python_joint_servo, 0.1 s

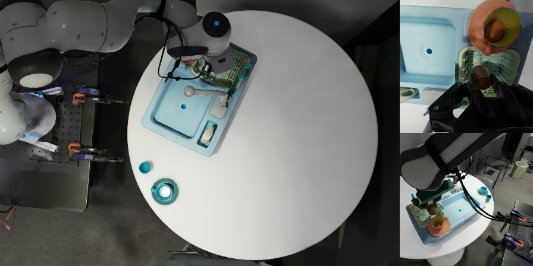R joints 39 29 -21 -104 11 131 32, 609 211 143, 0 -4 -100, 32 95 -3, 33. Camera 591 -130 1516, 0 7 -100, 100 7 0
arm.servo_j([0.678, 0.513, -0.369, -1.818, 0.192, 2.289, 0.560])
arm.gripper.move(0.033)

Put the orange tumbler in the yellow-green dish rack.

arm.servo_j([0.647, 0.592, -0.333, -1.775, 0.252, 2.332, 0.528])
arm.gripper.move(0.000)
